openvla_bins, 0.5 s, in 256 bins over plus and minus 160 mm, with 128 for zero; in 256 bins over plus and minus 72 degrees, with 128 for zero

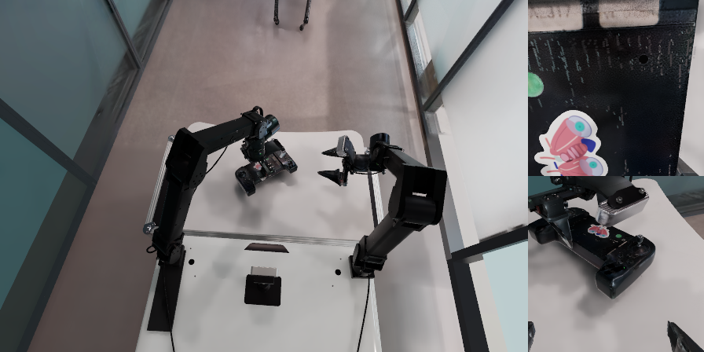R 202 -44 937, -91 -3 42, 28 -80 54, 82. L -22 -22 1006, 4 56 83, 49 71 -50, 80. Camera 920, 1 -47 -88

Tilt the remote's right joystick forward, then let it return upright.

136 128 120 128 131 134 255 147 116 131 129 88 55 114
